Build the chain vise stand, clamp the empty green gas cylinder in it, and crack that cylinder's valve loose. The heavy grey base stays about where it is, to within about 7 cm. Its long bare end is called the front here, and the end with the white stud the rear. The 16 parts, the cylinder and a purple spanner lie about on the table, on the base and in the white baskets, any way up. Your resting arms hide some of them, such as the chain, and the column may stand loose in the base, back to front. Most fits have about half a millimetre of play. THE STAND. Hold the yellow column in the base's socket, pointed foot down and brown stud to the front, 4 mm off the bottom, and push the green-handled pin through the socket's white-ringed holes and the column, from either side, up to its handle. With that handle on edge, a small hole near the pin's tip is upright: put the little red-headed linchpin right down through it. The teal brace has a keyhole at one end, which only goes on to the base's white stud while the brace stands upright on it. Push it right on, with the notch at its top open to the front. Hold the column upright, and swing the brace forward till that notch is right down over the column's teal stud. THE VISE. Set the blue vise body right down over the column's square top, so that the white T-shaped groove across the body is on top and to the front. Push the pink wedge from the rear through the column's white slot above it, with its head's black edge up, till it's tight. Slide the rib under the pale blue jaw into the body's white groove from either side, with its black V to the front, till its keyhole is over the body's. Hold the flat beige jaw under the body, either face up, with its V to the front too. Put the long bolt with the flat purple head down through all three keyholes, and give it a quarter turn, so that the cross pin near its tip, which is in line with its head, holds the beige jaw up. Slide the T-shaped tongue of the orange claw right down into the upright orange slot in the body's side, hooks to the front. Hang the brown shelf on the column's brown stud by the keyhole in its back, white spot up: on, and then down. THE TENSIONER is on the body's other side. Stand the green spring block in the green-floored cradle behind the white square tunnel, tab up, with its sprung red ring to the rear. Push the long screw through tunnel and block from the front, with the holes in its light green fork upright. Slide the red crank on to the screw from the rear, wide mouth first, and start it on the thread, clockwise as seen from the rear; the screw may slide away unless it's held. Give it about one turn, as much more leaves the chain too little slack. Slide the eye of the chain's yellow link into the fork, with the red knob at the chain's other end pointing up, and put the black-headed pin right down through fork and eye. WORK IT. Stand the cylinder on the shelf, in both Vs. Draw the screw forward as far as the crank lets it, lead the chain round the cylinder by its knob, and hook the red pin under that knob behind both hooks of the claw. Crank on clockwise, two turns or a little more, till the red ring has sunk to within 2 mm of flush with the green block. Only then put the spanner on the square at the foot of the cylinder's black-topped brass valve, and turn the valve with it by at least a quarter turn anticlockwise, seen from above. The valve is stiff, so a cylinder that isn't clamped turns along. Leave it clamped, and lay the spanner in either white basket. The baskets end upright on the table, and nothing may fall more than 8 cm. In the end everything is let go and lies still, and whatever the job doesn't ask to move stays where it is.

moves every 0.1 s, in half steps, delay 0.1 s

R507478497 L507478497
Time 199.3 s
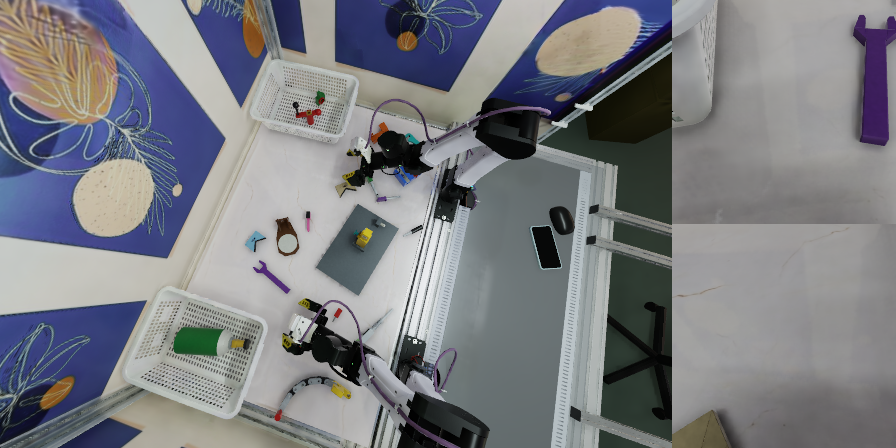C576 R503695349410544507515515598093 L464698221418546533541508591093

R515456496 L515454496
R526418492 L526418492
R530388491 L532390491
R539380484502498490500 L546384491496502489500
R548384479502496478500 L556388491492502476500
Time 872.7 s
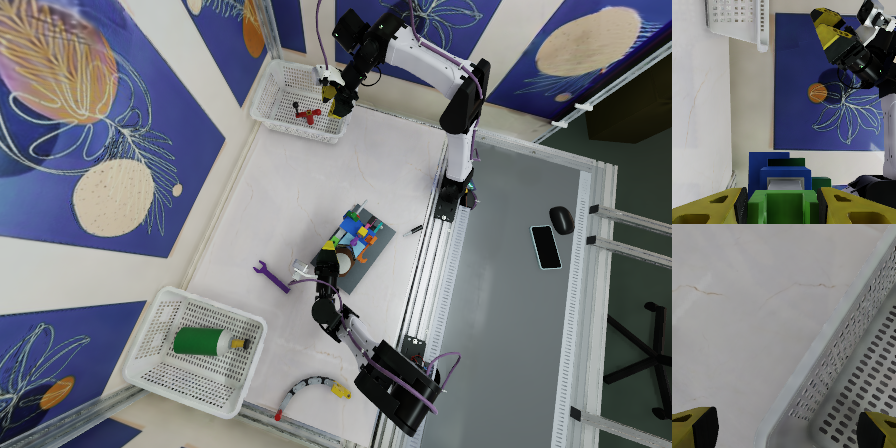C576 R488660377438572470468511594054 L493674278505501600497400501028

R464564571508514503500 L503498505
R466570569508514503500 L503498505
R462570569509514506500 L503498505
R457580576509514506500 L504498503
R465572565508512503500 L504498503
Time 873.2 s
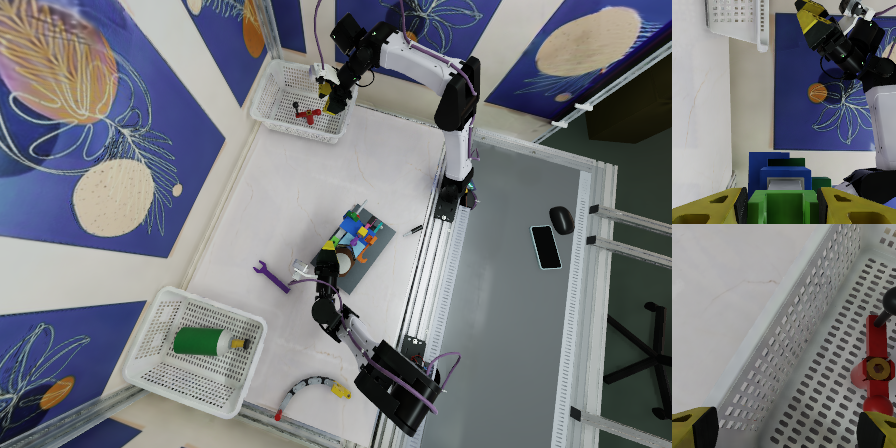C576 R483669388434572478475506597054 L493674278505501600497400501028

R468574560506512503500 L503498505
R473568552506510503500 L503498505
R472566550505510505500 L503498505
R476568549506508503500 L504498503
R479562541504508501500 L504498503
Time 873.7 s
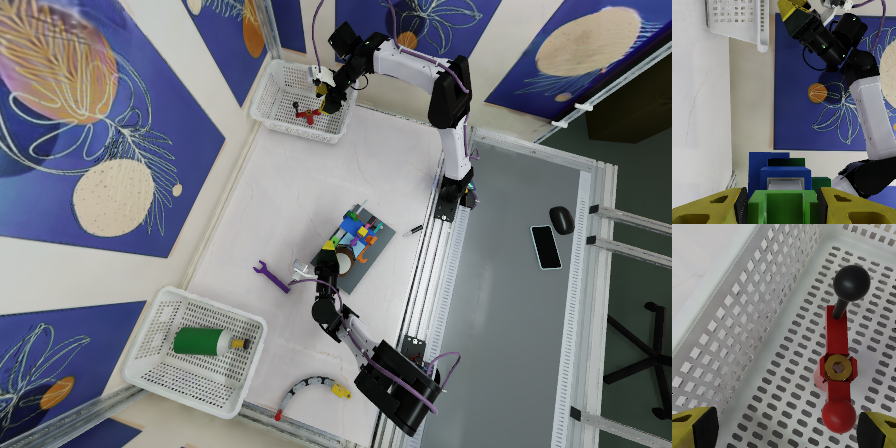C576 R480678396431571484479503598054 L493674278505501600497400501028

R482554538504508501500 L503498505
R483548532504506501500 L503498505
R485548530502506500500 L504498503
R487552528502506500500 L504498503
R487554528500506500500 L503498505
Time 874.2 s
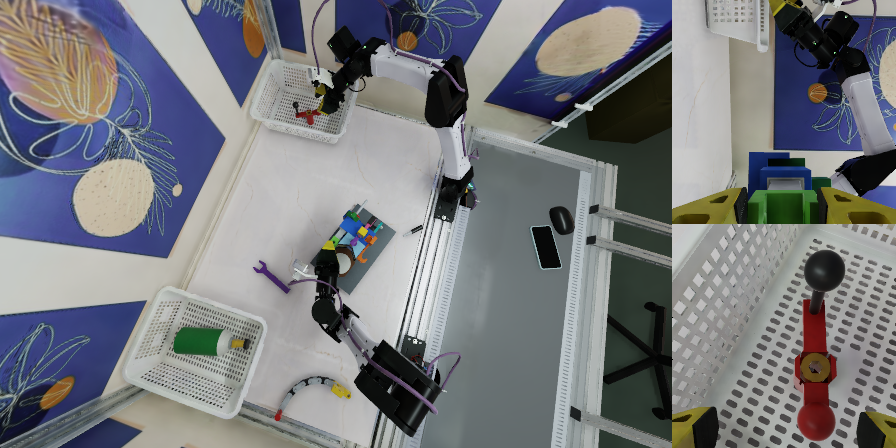C576 R478682399430570487482500598054 L493674278505501600497400501028

R488552526500506498500 L504498503
R488548526 L504498503
R488542522 L503498505
R489534520 L503498505
R489530520 L504498503
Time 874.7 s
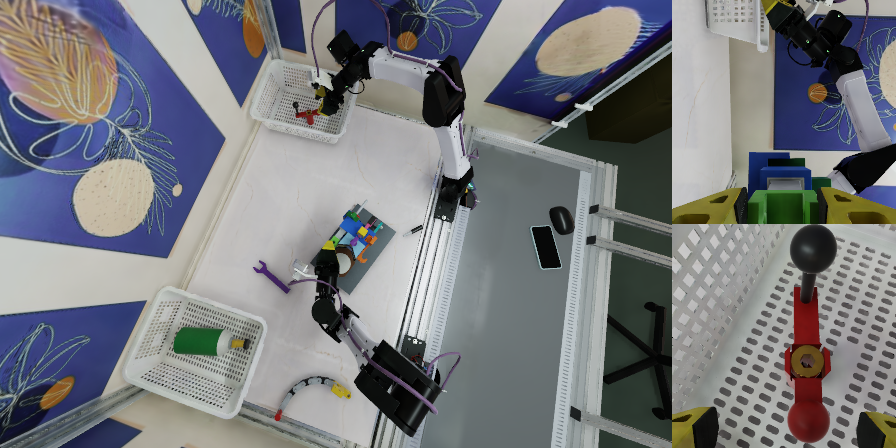C576 R478685401430571487483501598054 L493674278505501600497400501028

R489528518 L504498503
R489528518 L504498503
R491524517 L504498503
R494512513 L503498505
R494496509 L502498502
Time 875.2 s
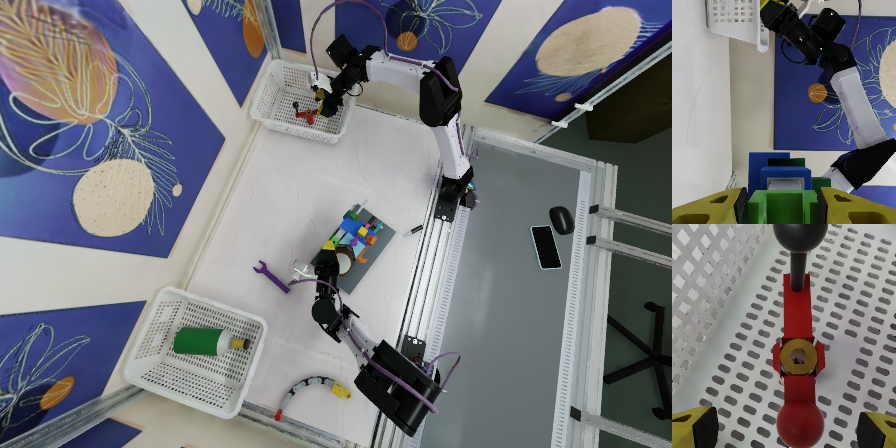C576 R478690402431571488484502599054 L493674278505501600497400501028

R495488505 L504498503
R496488501 L503498505
R498492500 L503498505
R498494498 L504498503
R500494498 L504498503
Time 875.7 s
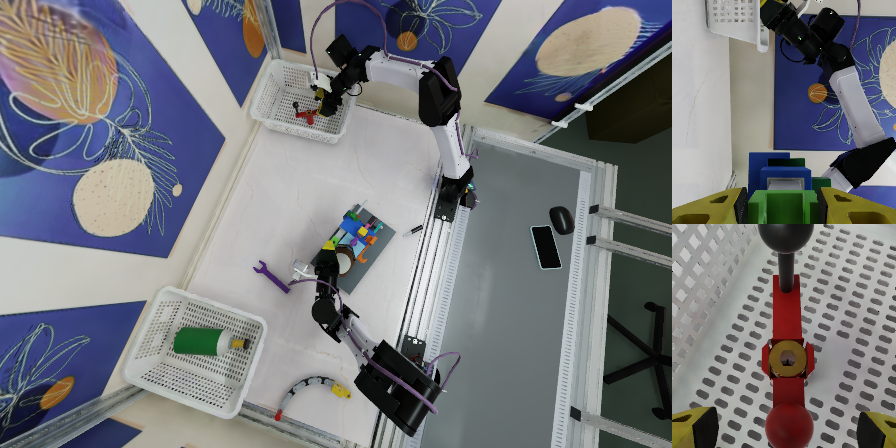C576 R477690404430571489485500599054 L493674278505501600497400501028

R500494498 L504498503
R500496498 L504498503
R500496498 L504498503
R500496498 L504498503
R500496498 L504498503
R500496498 L502498502
R500496498 L504498503
R500496498 L504498503
R500496498 L502498502
R500496498 L502498502
L502498502
L502498502
R488508498 L501498504
R478518498502498502500 L501498504
R470530497 L502498502
R468544499500498500500 L502498502
R466556495 L502498502
R471556493 L502498502
R475548494 L502498502
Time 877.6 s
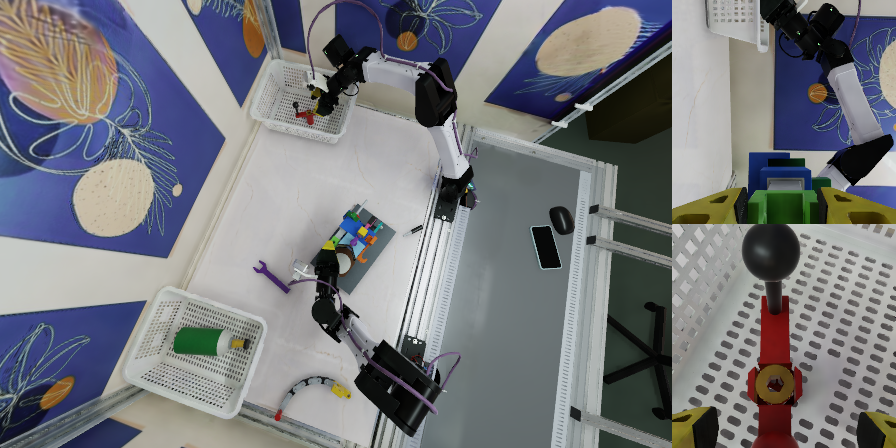C576 R473691404429570489484499599054 L493674278505501600497400501028

R478540498 L502498502
R478538498 L501498504
R478540496
R479546494498498498500 L502498502
R481544495 L502498502
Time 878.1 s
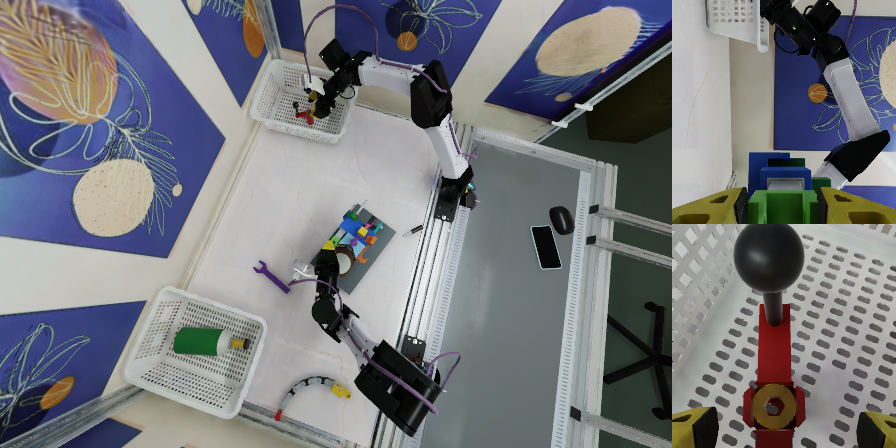C576 R471693404429569489484499599054 L493674278505501600497400501028

R484540497 L502498502
R488534496 L502498502
R490530496 L501498504
R493530495 L501498504
R493530495
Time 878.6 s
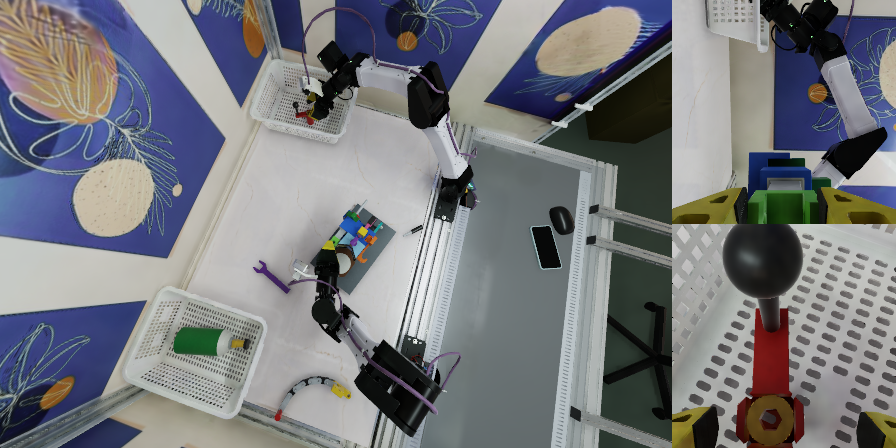C576 R469695404429569489483499599054 L493674278505501600497400501028

R493528495 L502498502
R497520495 L502498502
R498508500 L504498503
L502498502
L502498502
